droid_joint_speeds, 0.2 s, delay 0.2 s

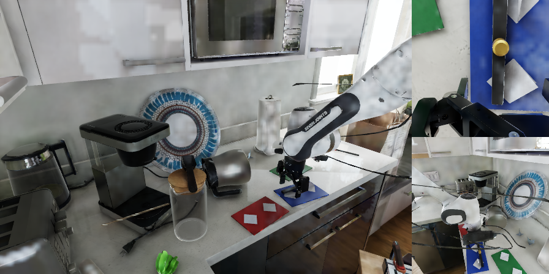R joints -35 1 0 -140 1 145 -89, 410 -287 18, 4 -4 -100, -80 60 -6, 88. Camera 281 533 576, 49 -78 -38, -85 -52 -3

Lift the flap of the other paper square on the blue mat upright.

[0.00, 0.00, 0.00, 0.01, 0.00, 0.00, 0.00, 0.00]
